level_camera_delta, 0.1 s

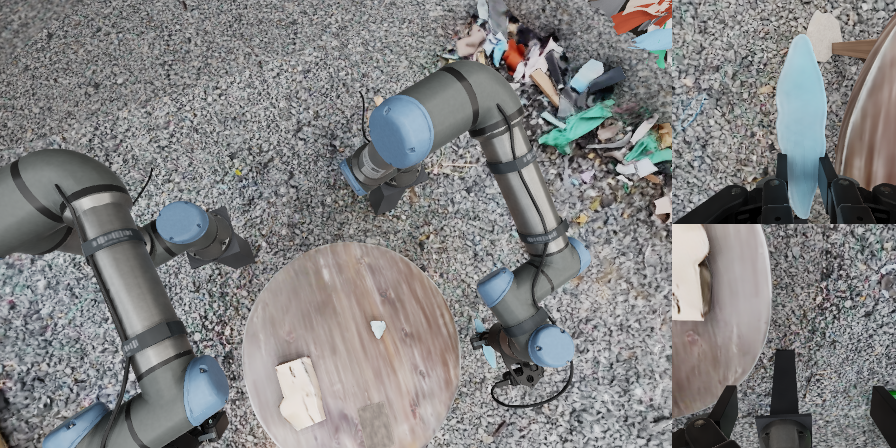R -282 803 -214, -7 98 20, -95 0 -31, 87. L 391 995 -66, 0 100 0, -96 0 -28, 22. Camera 1057, 0 97 23, 100 0 0

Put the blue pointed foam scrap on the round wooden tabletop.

R500500500500500500500 L496497502500499500478
